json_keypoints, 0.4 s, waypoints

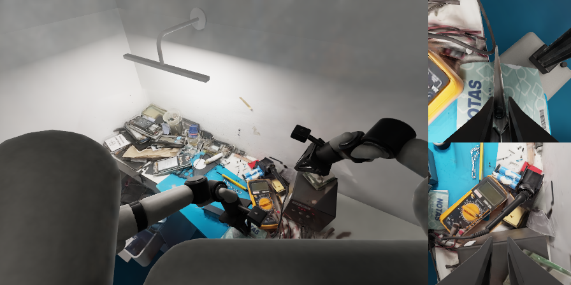R 433 -204 202, 26 39 -88, 82 -57 -1, 16. L 292 -41 43, -43 -43 -79, -75 66 5, 16. Base. Camera 65 61 680, 70 0 -71, 1 -100 0
{"right": {"points": [401.8, -251.6, 307.7, 418.1, -194.0, 202.2, 447.4, -214.4, 201.6]}, "left": {"points": [343.6, 11.0, 138.6, 278.9, -29.4, 44.2, 305.7, -52.8, 42.6]}, "base": [0.0, 0.0, 0.000]}

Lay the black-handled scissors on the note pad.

{"right": {"points": [401.7, -251.7, 307.8, 417.8, -193.9, 202.3, 447.9, -214.8, 201.7]}, "left": {"points": [340.4, 9.2, 125.3, 281.0, -35.9, 30.7, 296.0, -49.1, 29.8]}, "base": [-0.1, 0.0, 0.001]}
